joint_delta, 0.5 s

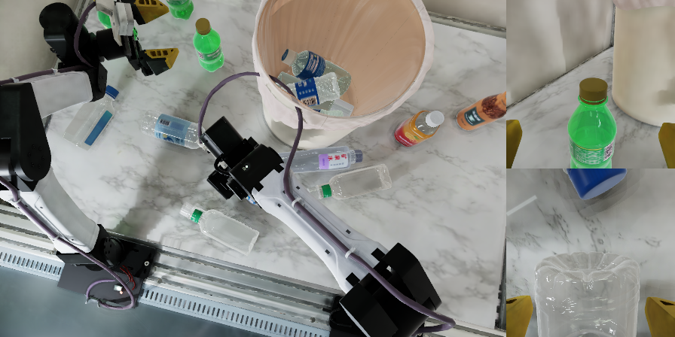R joints 57 119 89 -45 0 -4, 252 75 40, 14 23 -96, 87 -50 1, 76. L joints 16 120 62 54 77 4, 472 263 161, 48 -88 0, -88 -48 0, 90. Camera 143 8 759, 16 4 -99, 24 -97 0

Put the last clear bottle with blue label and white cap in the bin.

R501510503480501500478 L500500500500500500501
